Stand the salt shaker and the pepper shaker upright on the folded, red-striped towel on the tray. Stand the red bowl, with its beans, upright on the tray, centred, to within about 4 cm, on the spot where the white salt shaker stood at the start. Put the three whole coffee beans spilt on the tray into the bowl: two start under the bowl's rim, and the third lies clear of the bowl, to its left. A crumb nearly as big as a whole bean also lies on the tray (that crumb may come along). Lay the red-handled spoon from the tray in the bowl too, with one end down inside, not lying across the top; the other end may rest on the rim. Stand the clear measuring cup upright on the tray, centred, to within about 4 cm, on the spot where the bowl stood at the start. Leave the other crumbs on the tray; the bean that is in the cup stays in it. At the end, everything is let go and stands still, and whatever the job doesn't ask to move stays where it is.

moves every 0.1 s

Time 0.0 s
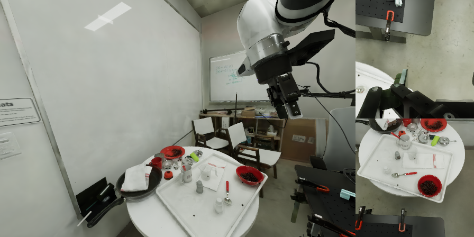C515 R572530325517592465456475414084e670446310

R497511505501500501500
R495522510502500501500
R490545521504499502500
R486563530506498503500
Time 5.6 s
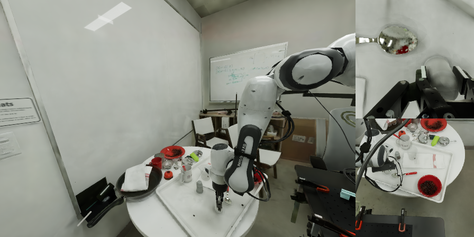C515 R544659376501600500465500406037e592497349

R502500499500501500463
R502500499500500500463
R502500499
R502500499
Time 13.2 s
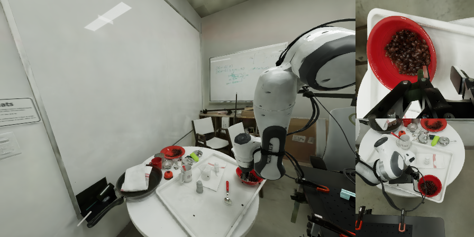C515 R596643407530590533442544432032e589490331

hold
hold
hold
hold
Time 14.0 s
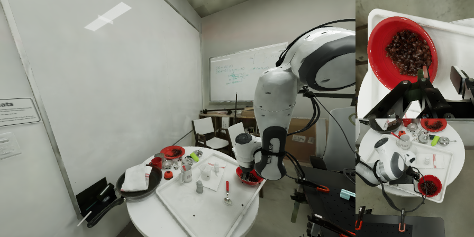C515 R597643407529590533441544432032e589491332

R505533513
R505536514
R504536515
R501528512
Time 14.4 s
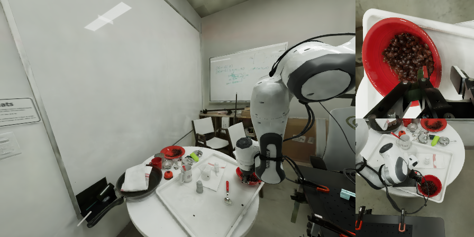C515 R599650410529590533441544432032e587497336

R498521509
R496514505
R495509503
R495507502
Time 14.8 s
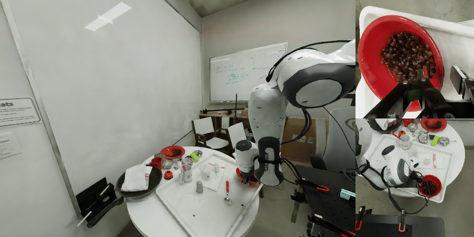C515 R600653411530589534442545432032e586500337

R496506501
R497506501500500500468
R497506501500501500468
R498506501500501500470
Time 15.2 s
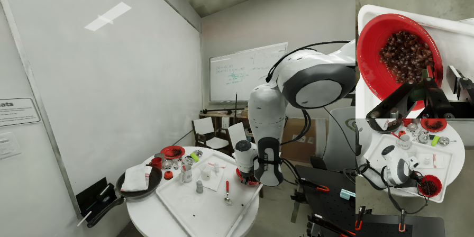C515 R599654412529589534442545432017e586501337

R499505501500501500479
R500503501499500500488
R500502500499500500493
R500502500499500500493
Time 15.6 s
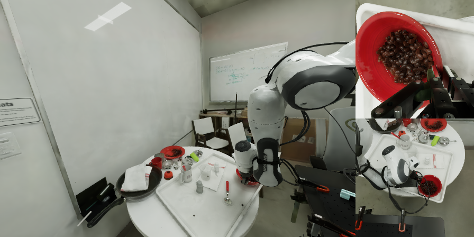C515 R599654412529589534441545432007e586501338

R500502499499500500493
hold
R500501499
R501501498
R501501498
R501501498
R501501498
R501501498
R501492498
R501482498
R494471493
R487459488
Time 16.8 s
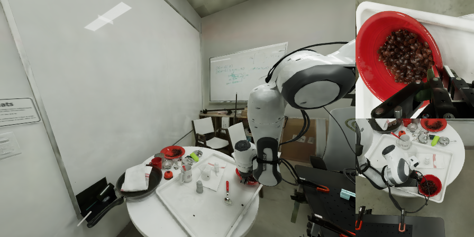C515 R597653412528590534441544432007e586500337

R473460476
R462464465
R454472455
R452478452
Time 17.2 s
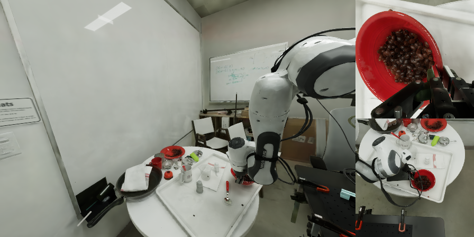C515 R587648406527590533442543431007e587494331

R451482454501502498493
R451484457501503499493
R451485460501503499493
R450486460501503499493
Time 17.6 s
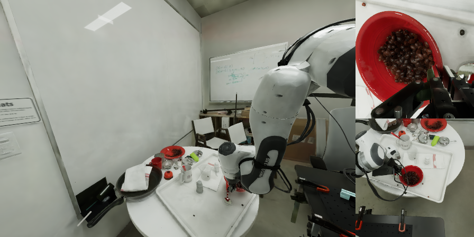C515 R569646391528590533443543430007e586493318

R450486460501503499493
R449487460501503499493
R449488460501503499493
R449489461501503499493
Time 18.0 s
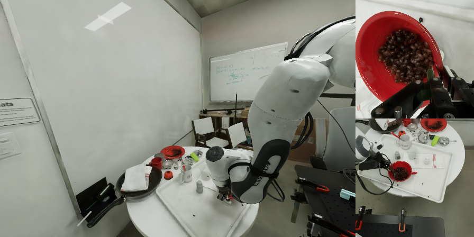C515 R552644378527591532442542430007e586493311

R449490462502503499493
R449492463502503498493
R450495464503503498493
R450497464503502498493
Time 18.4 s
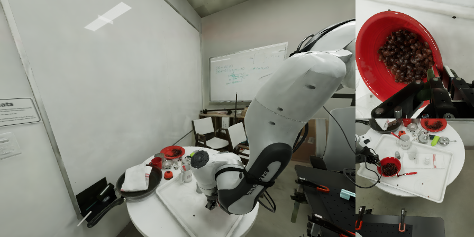C515 R536643366527591531442542430007e585496307

R461508472503502498493
R471517480503502498493
R485525491503502498493
R493529498503502498493
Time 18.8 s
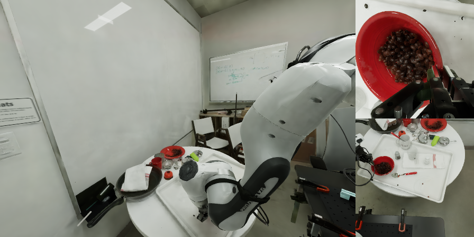C515 R528648360528591531442542430007e583503305

R498524501503502498493
R498517502503502499493
R497508501503502499493
R496501499502502500493
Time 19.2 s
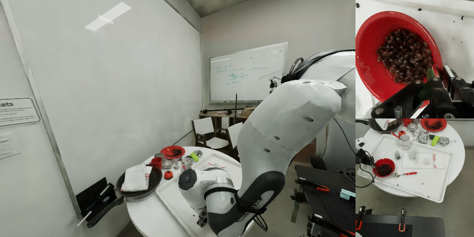C515 R528654360529590532442543431007e581508305

R497500499
R498500499
R498500499502501500523
R499500498502501500523
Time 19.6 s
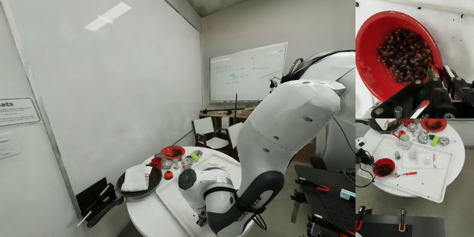C515 R527654360529590532442543431008e581509305

R499500498502501500522
R499499498502501500514
R499498498502501499506
R500497499
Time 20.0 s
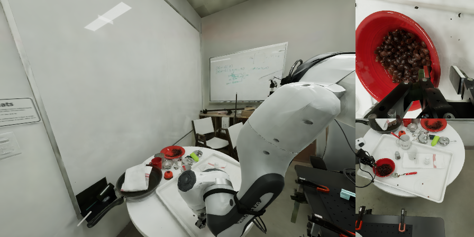C515 R527655360529590533441543432030e581510305

R501496500
R502496501
R502497503
R502498503
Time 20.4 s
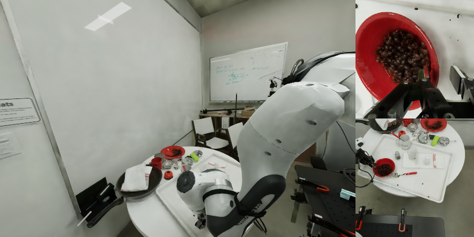C515 R527655359529590533441544432030e581510304

R501499502
hold
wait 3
R497488496
R494476492
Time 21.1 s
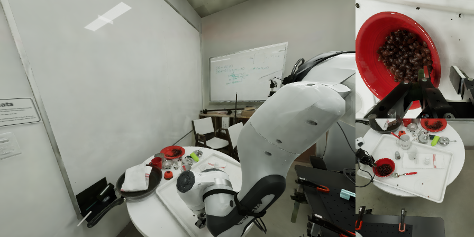C515 R527654360530589534441545433030e581510304

R498462492498501502500
R505451491496502504500
R531459503492504507500
R556471514488505510500
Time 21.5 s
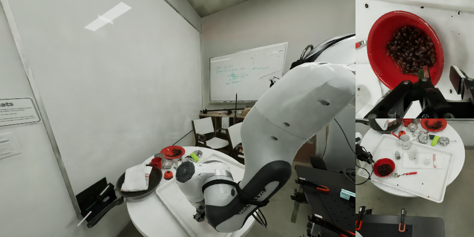C515 R527645360527590533439543433030e583501305

R575485524485506513500
R586494528483506515500
R587497526482506516500
R584495524482506517500
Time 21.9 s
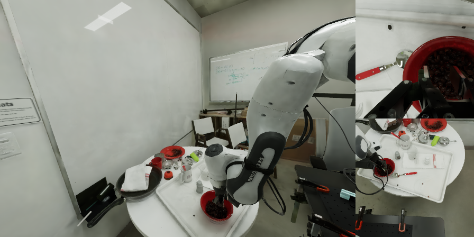C515 R548646371520596521431529434030e587491316

R576499521483505517495
R569505521485504517495
R554515518489503515495
R542524515492503513500
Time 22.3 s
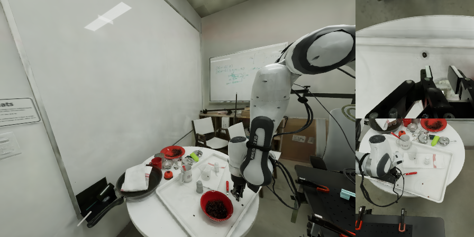C515 R573652381508600502423507436025e597486347

R521517506496501510500
R506510499498499507500
R495503495500498505500
R490498494501497504500
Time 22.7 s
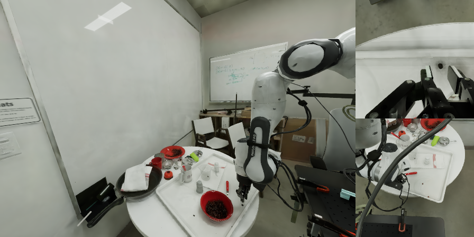C515 R579657382503600498422501438025e602489359

R491496497502498504500
R494496500502498503500
R498496501502499502500
R501497501
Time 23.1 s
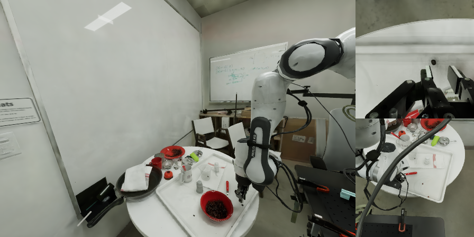C515 R576656381501600500423500437025e602489359

R502498500
R502498499
R501498499
R501498500
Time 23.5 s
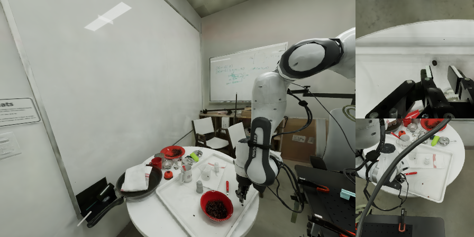C515 R577656381501600500423501436025e602489359

R500498500
R500498500
R500498500
R500498500
R500498500
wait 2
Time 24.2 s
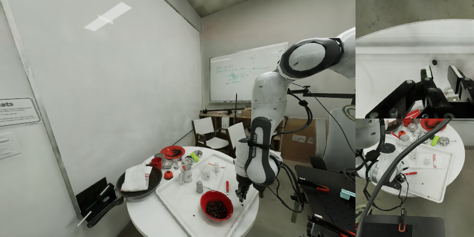C515 R577656381500600500423500437025e602489359

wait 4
R500508500
R501515499
R501525499500499500500
R502535500
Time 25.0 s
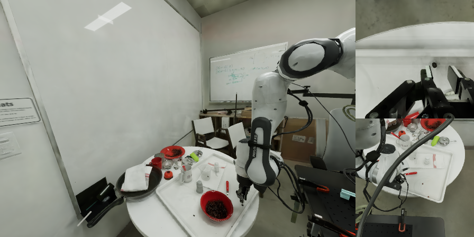C515 R578657380501600500423500436025e602490359

R500535502
R498531503
R496524504
R494517505
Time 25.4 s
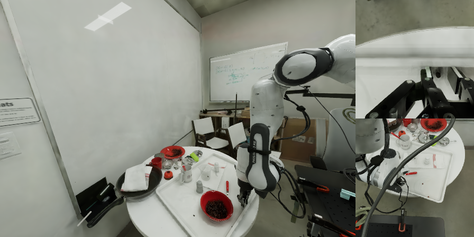C515 R579662380501600499423500436025e600495361

R494513505
R495511504
R496511504500499501476
R497511503500499501476
